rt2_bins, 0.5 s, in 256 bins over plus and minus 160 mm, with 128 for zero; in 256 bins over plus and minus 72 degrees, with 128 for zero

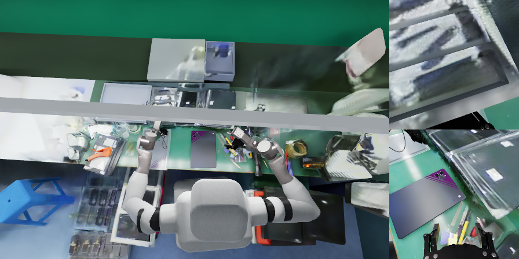R 370 -164 114, 43 55 -72, 79 -61 0, 70. L 508 233 16, 52 -22 -82, -40 -92 -1, 4. Camera 59 50 1258, 33 -1 -95, -8 -100 -2

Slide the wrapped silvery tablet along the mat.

0 128 128 128 128 128 128 0 114 125 128 130 131 104 241
